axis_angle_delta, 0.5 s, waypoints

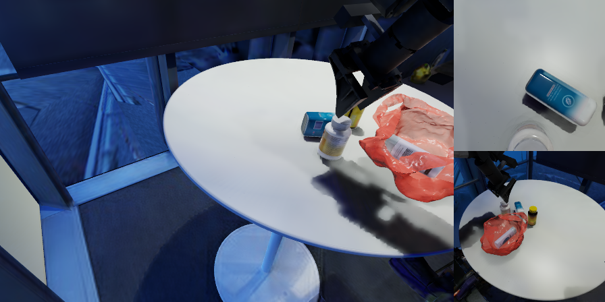R 520 68 128, 51 0 -86, -1 -100 0, 66. Camera 280 522 371, 65 -42 -64, -52 -86 4

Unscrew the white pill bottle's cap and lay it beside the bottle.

position: 1.0 -0.1 -3.4; rotation: 0.05 1.00 0.00 1.1; gripper: 6.6
